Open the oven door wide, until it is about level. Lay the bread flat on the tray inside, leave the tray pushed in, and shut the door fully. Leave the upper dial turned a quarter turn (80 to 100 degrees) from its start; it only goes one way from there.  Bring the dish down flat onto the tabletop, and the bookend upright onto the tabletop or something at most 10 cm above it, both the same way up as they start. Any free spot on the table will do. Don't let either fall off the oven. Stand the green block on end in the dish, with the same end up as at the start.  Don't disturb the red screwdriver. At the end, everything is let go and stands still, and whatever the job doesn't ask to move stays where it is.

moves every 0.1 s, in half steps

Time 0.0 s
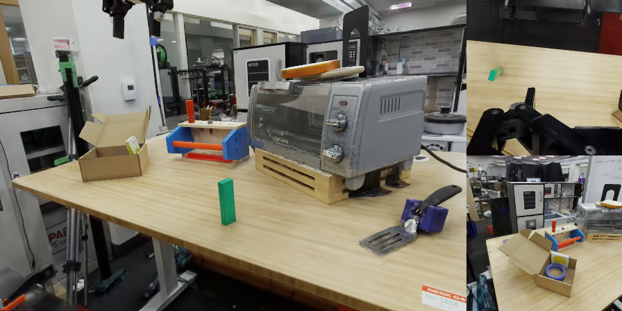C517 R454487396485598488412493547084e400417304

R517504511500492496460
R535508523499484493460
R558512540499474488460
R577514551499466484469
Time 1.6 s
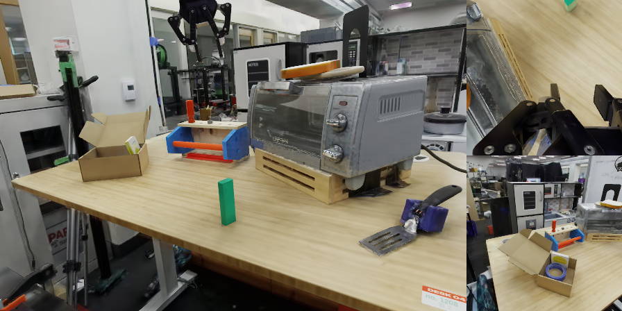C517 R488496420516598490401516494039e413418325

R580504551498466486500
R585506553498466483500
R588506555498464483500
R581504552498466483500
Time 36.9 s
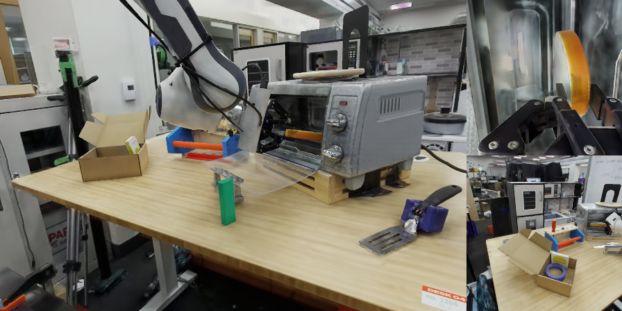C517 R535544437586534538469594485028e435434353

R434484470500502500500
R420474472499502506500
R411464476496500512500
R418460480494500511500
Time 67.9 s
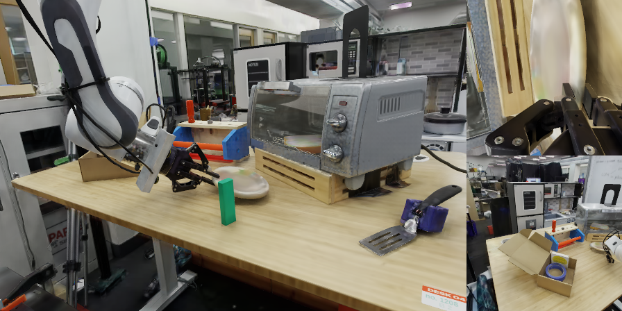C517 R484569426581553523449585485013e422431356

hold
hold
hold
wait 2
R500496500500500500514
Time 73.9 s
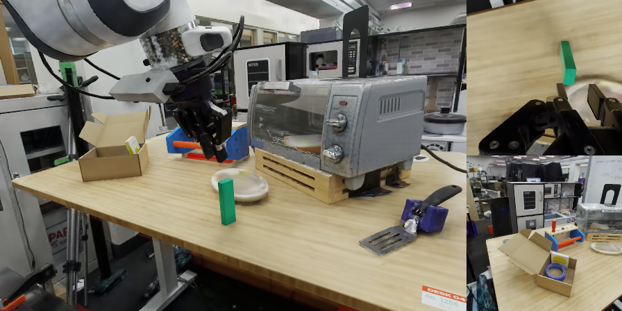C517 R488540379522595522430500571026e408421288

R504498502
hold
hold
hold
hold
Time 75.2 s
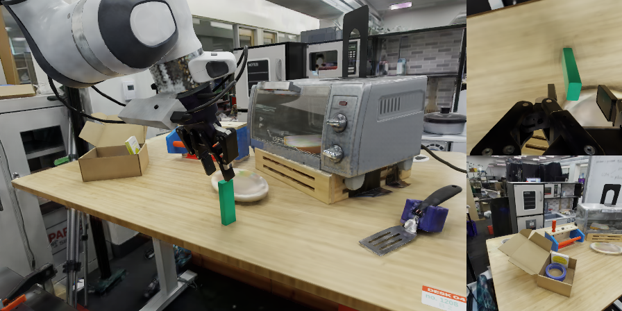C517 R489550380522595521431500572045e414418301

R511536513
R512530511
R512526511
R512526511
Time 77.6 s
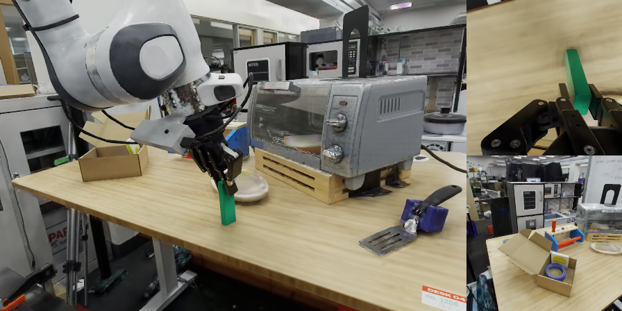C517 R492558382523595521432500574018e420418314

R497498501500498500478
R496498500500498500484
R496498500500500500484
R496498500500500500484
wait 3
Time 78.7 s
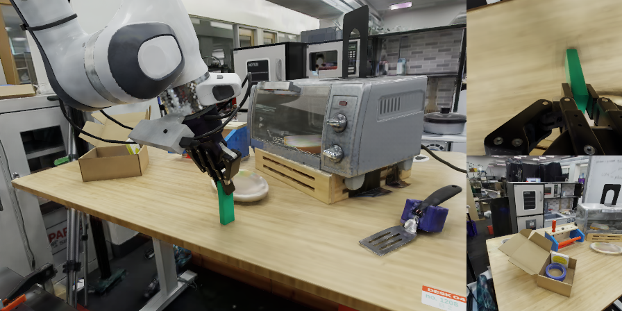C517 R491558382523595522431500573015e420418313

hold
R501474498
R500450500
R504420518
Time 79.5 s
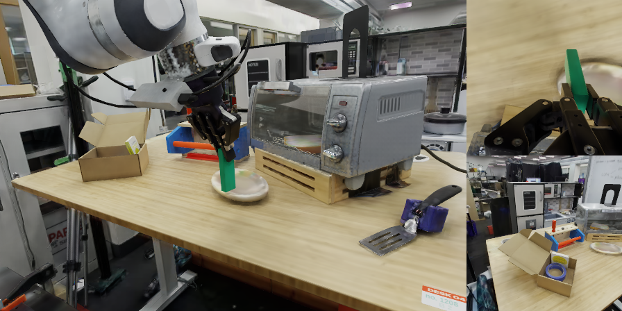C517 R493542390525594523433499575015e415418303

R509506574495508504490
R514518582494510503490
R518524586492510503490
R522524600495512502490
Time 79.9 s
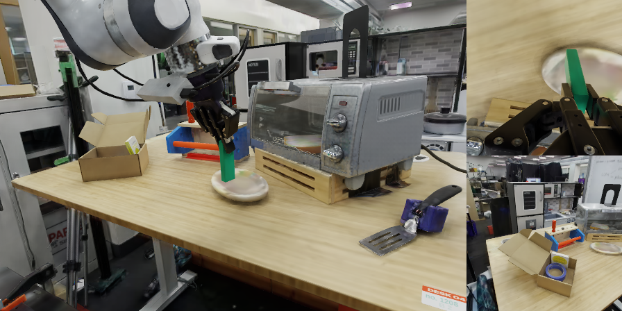C517 R493542400524594523436498577015e417418311

R520522583493508501490
R522524584493508501490
R521522581493508501490
R519520580495508502490
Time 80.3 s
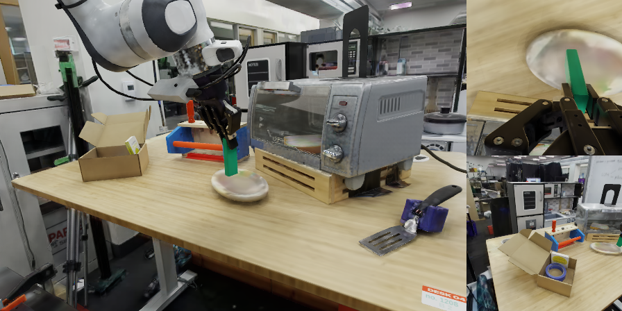C517 R495543411525594521439498579015e419418322

R517520575495508502490
R515520562495508502490
R512520554495506502490
R512520547495506502490
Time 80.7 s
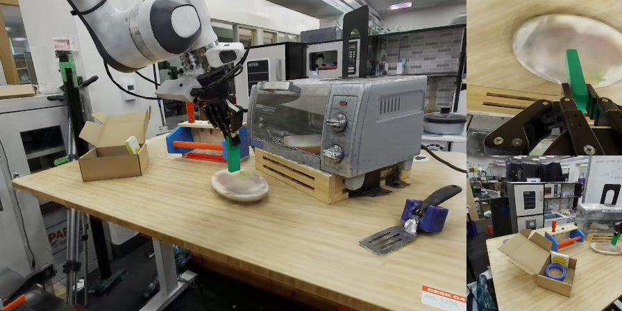C517 R496543417526594520441499581015e419419329

R509518543495504502490
R506516539
R505516539
R503516538497504501490
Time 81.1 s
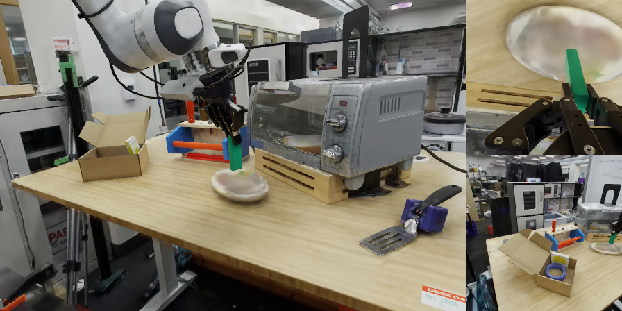C517 R497544421526595520442499581015e419420333

R503518538
R501518532
R502516526
R502516522
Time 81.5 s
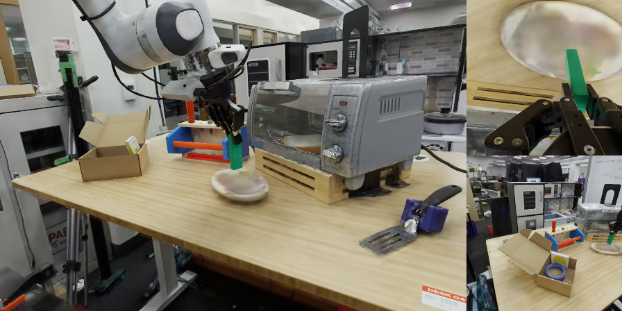C517 R497544423527594519442499582015e419421335

R501514519
R500514518
R500514518
R501514516
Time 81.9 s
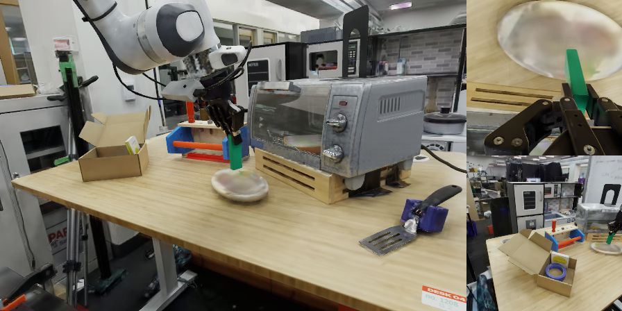C517 R497545425526595519443499582015e419421337

R502510510
R504506505
R504500500
R505498496
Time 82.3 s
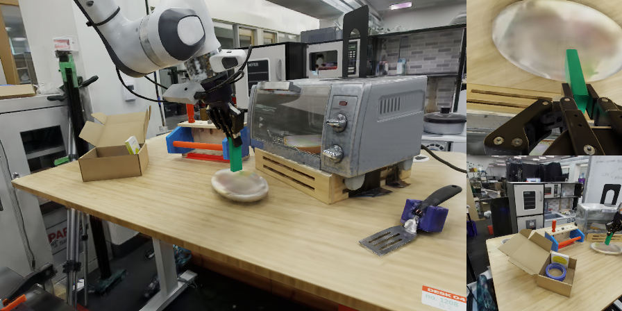C517 R497546426526595518444500583015e419422340

R501496494
R501496494
R497496496
R496498498
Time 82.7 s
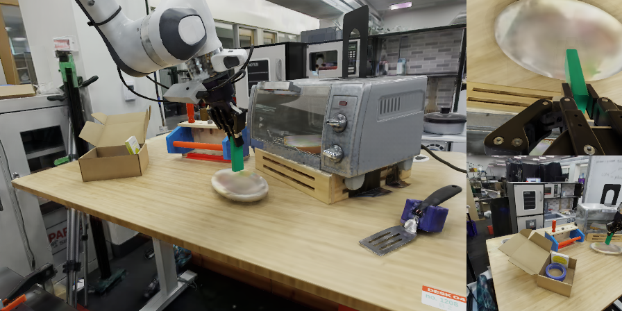C517 R498546426526595518443500582015e419422340

R495498497
R495498497
R495498497
R495498497
R497508496
R498518495
R499524493
R500528496
R505526498
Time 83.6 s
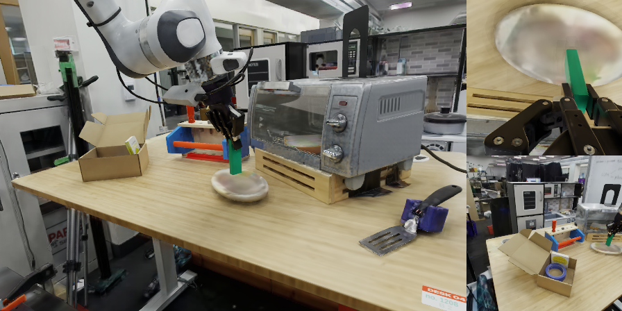C517 R497548425525595517443500582015e419422340

R508526502
R509528505
R510532507
R510530507
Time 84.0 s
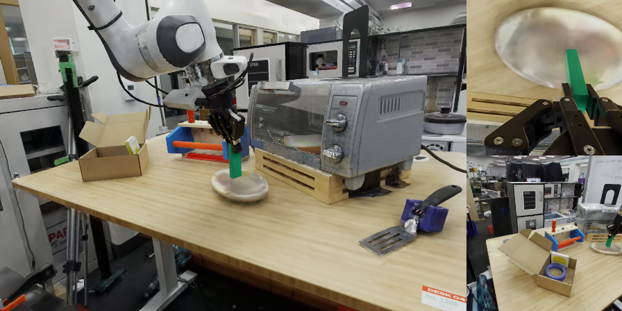C517 R497550424524595517443500582015e419423341

R510524507
R507518508
R507514508
R507512508
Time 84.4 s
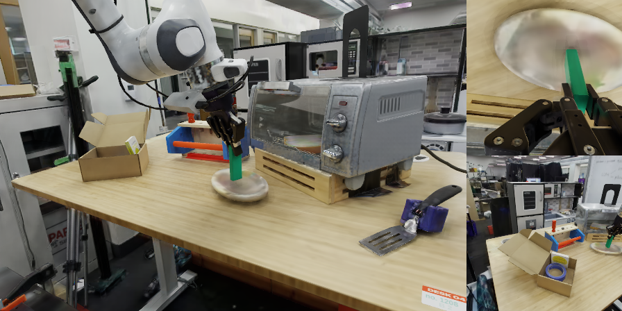C517 R497551424525595517443500582015e419423342

R507512508
R506512505
R505510503
R504506502
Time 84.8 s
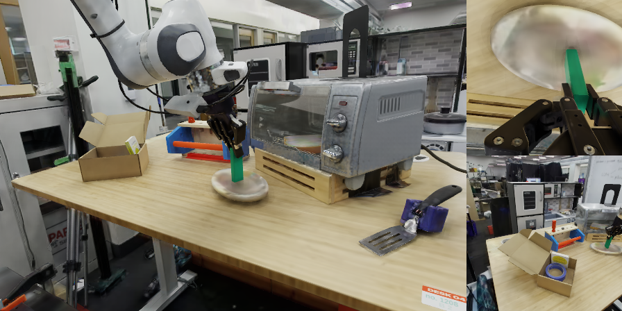C517 R498553425526595518443500582015e420424344

hold
hold
hold
R500500500499500502535
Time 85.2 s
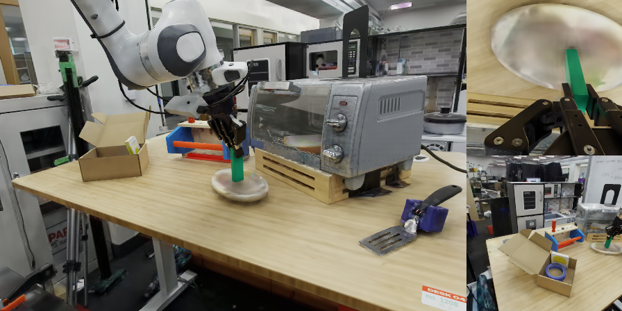C517 R498553425526595518443500582015e420424344

R500500500499500502534
R500500500499500502534
R500498500500500500525
R500498500500500500515
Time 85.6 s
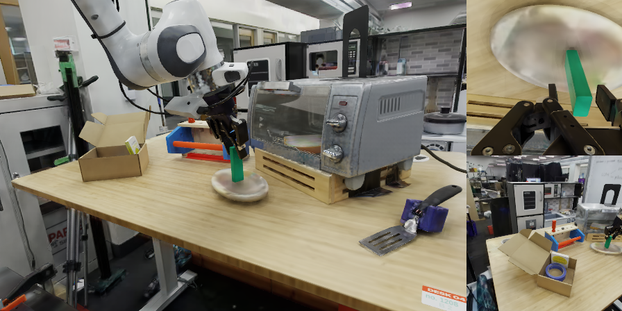C517 R498553425526595518443500582047e420424344

R502498501500500500506
R502498501
R502496501
R502498501
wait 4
R496472498
R493446496
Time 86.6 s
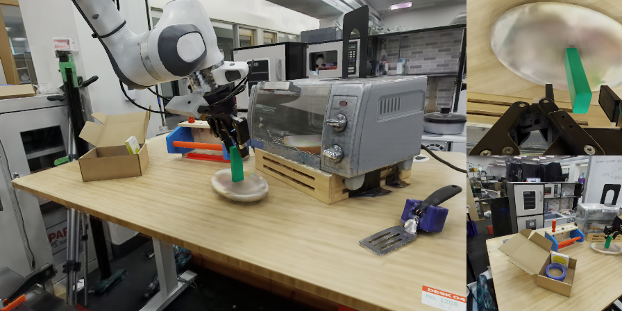C517 R498553425526595519443499582050e420424344

R487408491
R482378484
R477360479
R474356475500504500500
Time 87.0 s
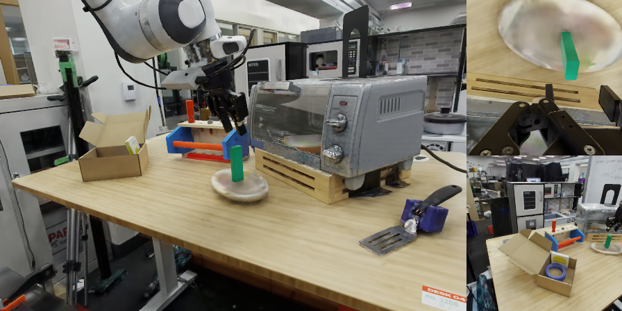C517 R498539426526595518442500581050e419421335

R489388465492498489500
R503420456483492476500
R516462452477488466500
R525490452475486462500
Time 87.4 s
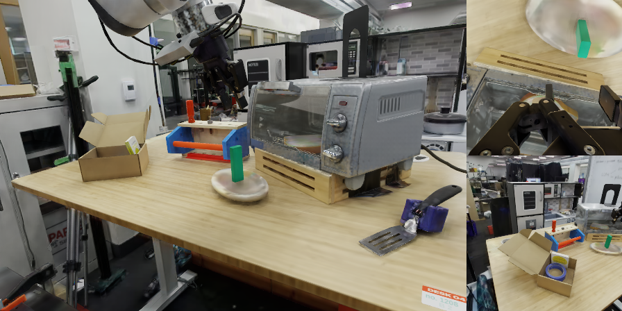C517 R500524421536592513438513577050e417418322

R527508453474484459500
R529514452474482459500
R531512453475482458500
R533512454477482458500
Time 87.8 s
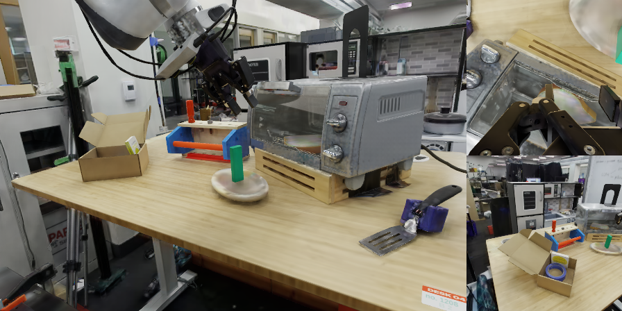C517 R506525415554584505436537567050e417418322

R532510456477482458500
R533512459477480458500
R531512462476480456500
R530514464476480456500
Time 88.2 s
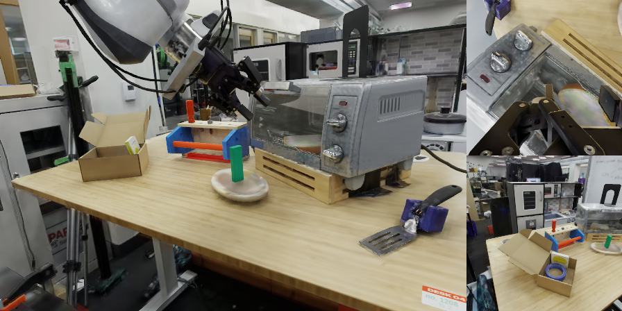C517 R513525408571571501440559554050e417418322

R529514466478480457500
R531514467477478458500
R531514467477478458500
R531514467477478458500
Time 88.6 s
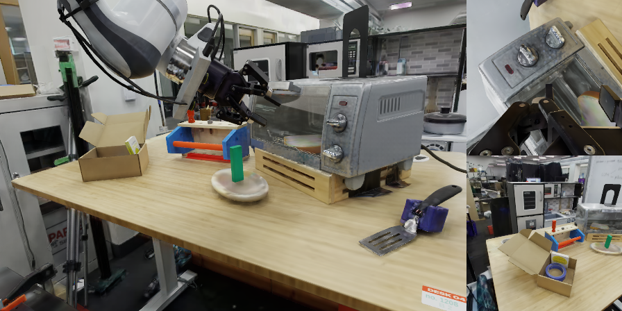C517 R519526403584554500451578538050e417418325

R527516469477476458500
R526516471478476459500
R526518471478474459500
R526518471478474459500
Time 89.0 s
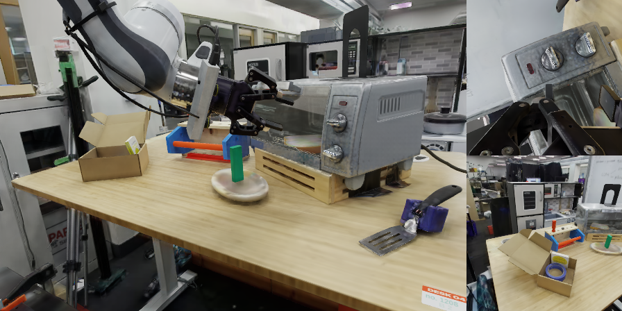C517 R526526397594534503467592522050e419419328

R526520473478474459500
R522522475478474464500
R513522484486480475500
R509520487489482478500
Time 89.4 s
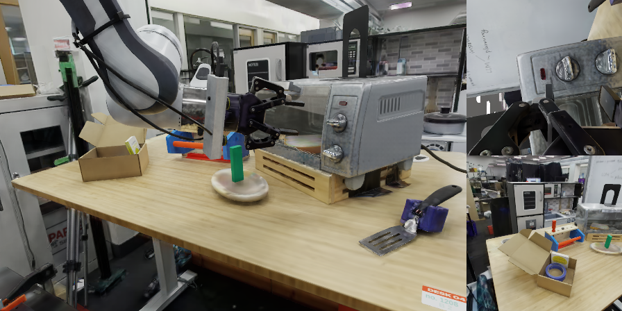C517 R531527392598516508483598507050e421421334

R508516489491482482500
R506516488490482484500
R506518488492484485500
R500518491496486491500
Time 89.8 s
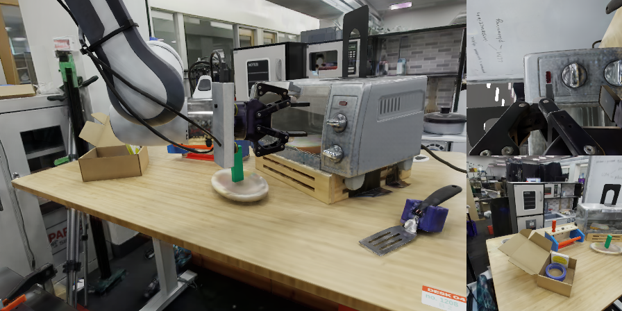C517 R533527390599507512493600500050e422422338

R499520493496486491500
R501518494496486491500
R503518490496484491500
R500518491498486495500
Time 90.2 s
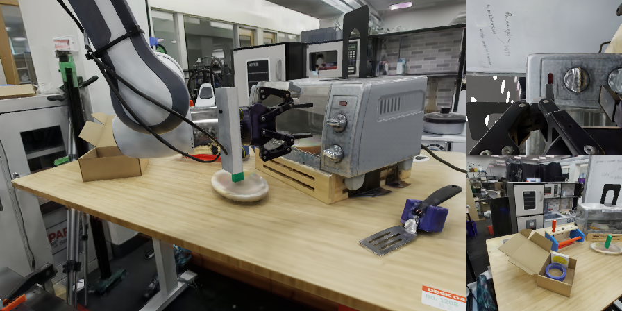C517 R535527389599501515500600496050e423424341

R496518495501488498500
R492516498502490501500
R488514501504492502500
R488514501503492504500
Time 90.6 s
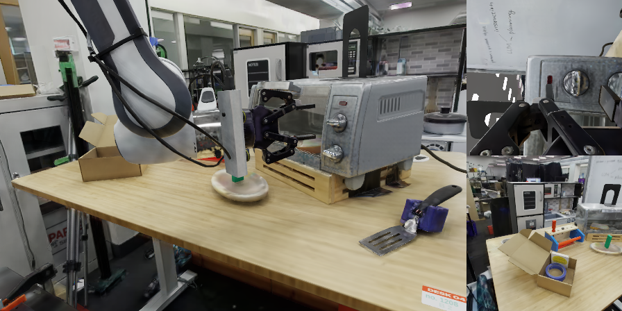C517 R536528389599499517502600495050e424424342

R487514502504492505500
R488512501503494504500
R491510500
R495506502
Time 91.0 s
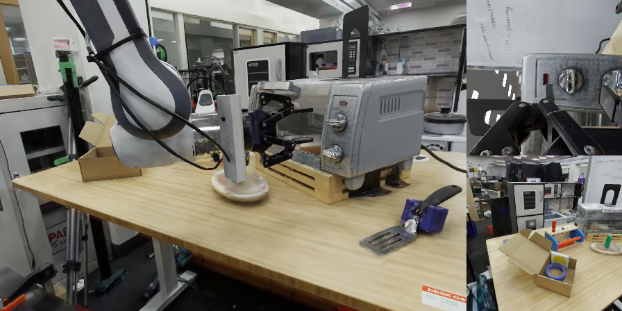C517 R535529388598500519501600496050e424424342

R496502503
hold
hold
hold
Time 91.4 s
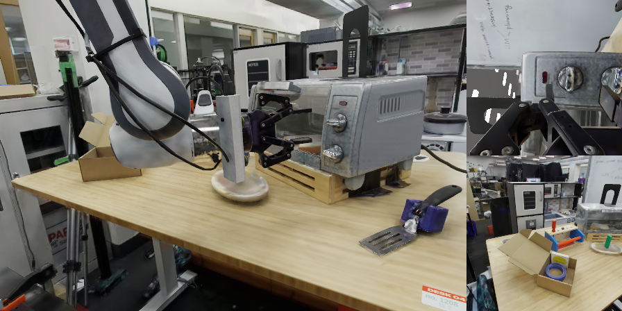C517 R534529389598500520500600496050e424424342

hold
R516500499500500500484
R531498501500498500484
R530498502500498500487
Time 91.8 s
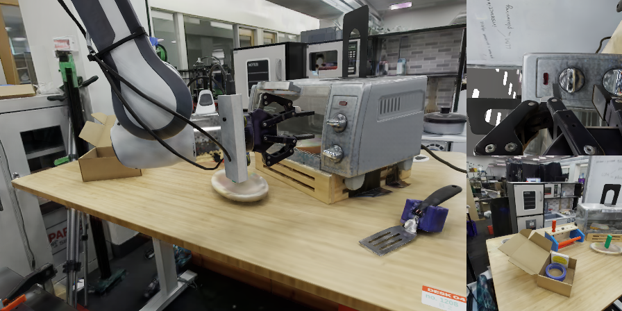C517 R535529388598500520501600496035e424424342

R537502503
R539504507
R532506508
R534508509
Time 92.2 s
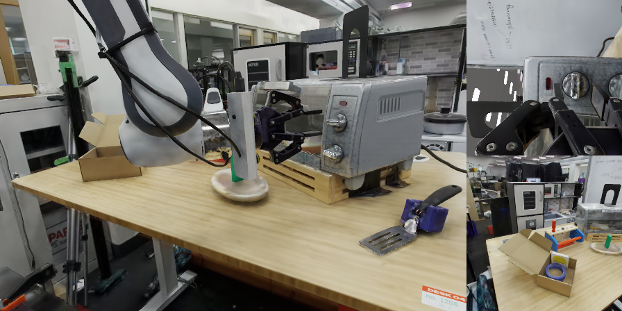C517 R538528389598500521501600497033e425425343

R532508508
R534508509
R534508509
R534508509
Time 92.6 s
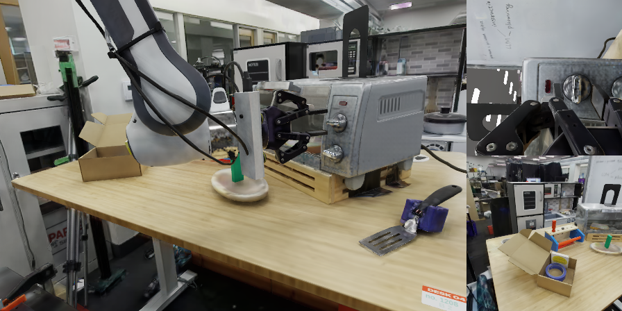C517 R541528389598500521501600496033e426426344

R534508509
R529508506
R522508505
R518508505
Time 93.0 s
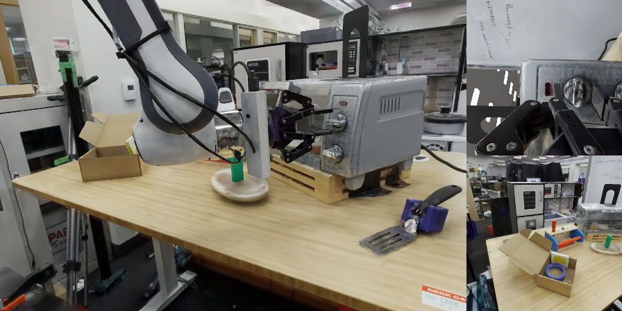C517 R544528390598500521501600496033e427426346

R514506503
R514506503
R512506504
R507504504
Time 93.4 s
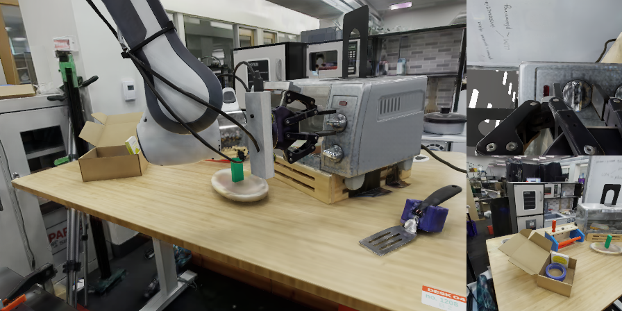C517 R545529390598500520501600496033e427427346

R503504504
R498502504
R496500503
R496500503
